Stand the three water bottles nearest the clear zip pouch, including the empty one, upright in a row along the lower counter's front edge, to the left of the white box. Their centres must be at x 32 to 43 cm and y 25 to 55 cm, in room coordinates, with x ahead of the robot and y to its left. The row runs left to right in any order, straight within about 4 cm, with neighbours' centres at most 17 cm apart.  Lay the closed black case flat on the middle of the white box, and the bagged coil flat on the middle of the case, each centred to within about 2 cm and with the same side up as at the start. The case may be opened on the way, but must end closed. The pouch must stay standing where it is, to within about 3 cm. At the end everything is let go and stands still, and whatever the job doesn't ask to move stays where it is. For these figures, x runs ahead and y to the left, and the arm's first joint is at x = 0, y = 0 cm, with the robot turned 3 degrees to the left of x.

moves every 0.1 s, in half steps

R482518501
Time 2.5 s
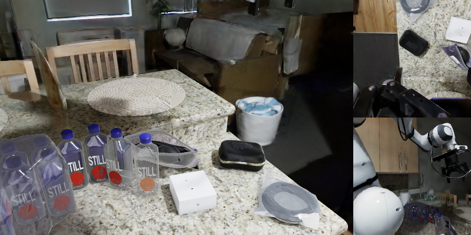C527 R548520398505599514411511456088e599448282

R463534500498500501500
R428566502496500501493
R399592504495502504493
R377614506493504504490
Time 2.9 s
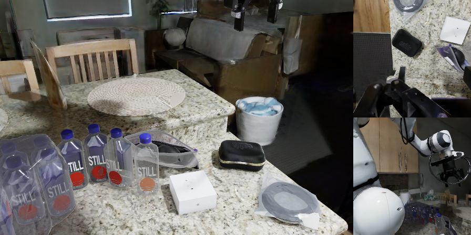C527 R539529398505599513412510455080e596447287

R367626506491504505500
R363628508491504505491
R362628510489504505495
R360624511489506505491
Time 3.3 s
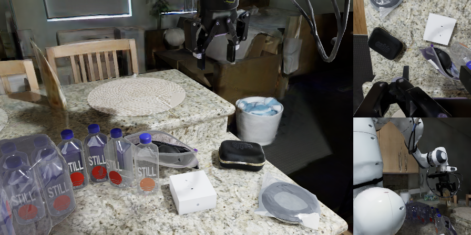C527 R520548397504600509412507454071e587447300

R357620515489506505495
R353620517491506505490
R352620519491506505495
R356618520491504505492
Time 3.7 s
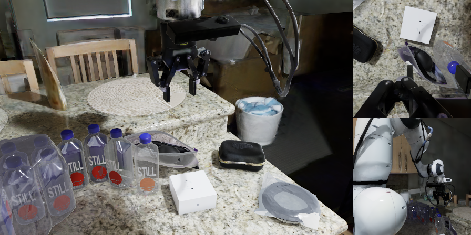C527 R500567396502600504411503454062e575451315

R360616521491504505500
R384596522493504504494
R405576523497504503500
R438544524
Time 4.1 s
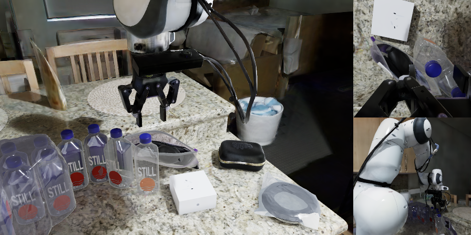C527 R485582396499600499411499454056e564459328

R465516522
R481498520
R490490515
R493490512
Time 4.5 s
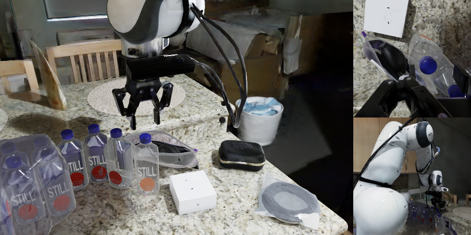C527 R482583398499600499411498454056e562461330

R496494509
R498496507
R499498502
hold
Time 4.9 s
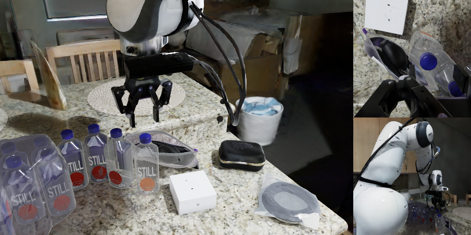C527 R481583399499600501411499455056e562461330

hold
hold
hold
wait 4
R501514504
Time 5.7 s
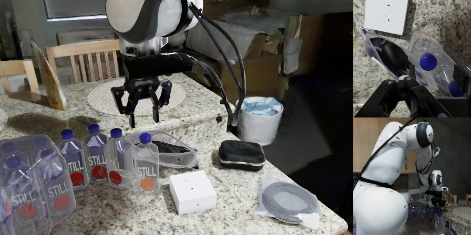C527 R481583399499600500411500455056e562461331

R502532508498500499500
R500544508
R501550510
R499550511
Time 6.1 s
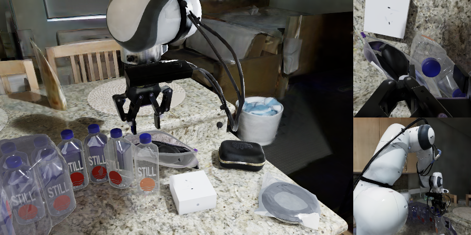C527 R482588399501600498411500455056e560463333

R495548512
R493544512
R493540512
R495528512505502505500
